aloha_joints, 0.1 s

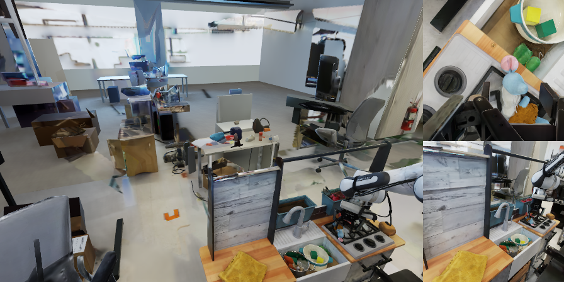R joints -31 68 10 -71 -1 125 23, 621 -233 81, -15 25 -96, 75 66 5, 61. Camera 4 646 972, 89 -21 -41, -23 -97 0
[-0.542, 1.180, 0.173, -1.248, -0.021, 2.180, 0.403, 0.67]

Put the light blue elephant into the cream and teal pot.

[-0.527, 1.234, 0.163, -1.205, -0.022, 2.214, 0.431, 0.67]
